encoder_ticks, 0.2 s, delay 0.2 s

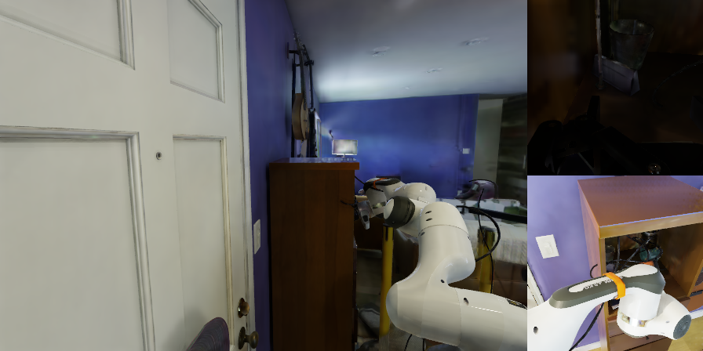R joints -86 56 25 -56 52 99 73, 652 453 -309, -35 89 -31, 93 37 1, 83. Camera -625 97 100, 87 48 -13, 48 -88 -3
1064,2685,2333,1408,2643,3173,2881,83

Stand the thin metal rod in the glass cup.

1086,2741,2331,1482,2639,3161,2904,84
